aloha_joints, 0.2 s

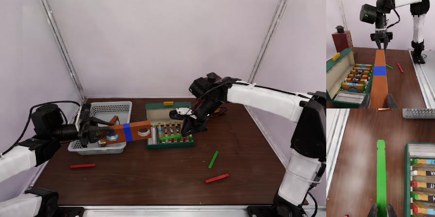R joints 40 104 92 -62 -33 -53, 247 -77 183, -16 57 -81, 98 15 -8, 11. L joints -12 52 25 19 67 8, 204 197 257, 18 -98 -5, -98 -18 -1, 21. Camera -176 10 659, 77 0 -63, 0 -100 0
[-0.205, 0.908, 0.444, 0.326, 1.172, 0.142, 0.22, 0.691, 1.813, 1.614, -1.082, -0.572, -0.918, 0.11]

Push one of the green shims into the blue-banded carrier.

[-0.205, 0.908, 0.444, 0.326, 1.172, 0.142, 0.00, 0.723, 1.795, 1.647, -1.010, -0.586, -0.891, 0.00]
